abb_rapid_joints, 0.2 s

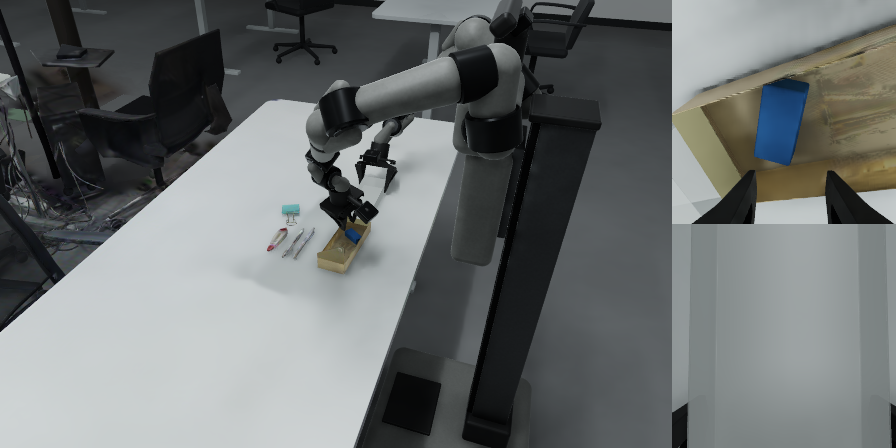R joints -43 73 -77 -90 13 -16 -41, 312 -284 20, 0 50 -87, 100 -1 0, 75. L joints -77 17 -105 -85 -50 -34 -22, 312 -25 59, -10 -22 -97, 44 87 -24, 33. Camera -34 1058 870, 27 -77 -58, -95 -33 0
T_ROB_R: MoveAbsJ [-43.3,73.2,-77.3,-89.7,13.0,-15.7,-41.1], vmax, fine, tool0;
T_ROB_R: g_MoveTo 74.6;
T_ROB_L: MoveAbsJ [-77.3,16.6,-104.6,-85.5,-49.7,-34.4,-22.0], vmax, fine, tool0;
T_ROB_L: g_MoveTo 32.6;

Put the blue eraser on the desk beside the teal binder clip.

T_ROB_R: g_MoveTo 68.0;
T_ROB_L: MoveAbsJ [-76.8,16.4,-104.7,-85.3,-49.9,-34.3,-21.8], vmax, fine, tool0;
T_ROB_L: g_MoveTo 34.1;
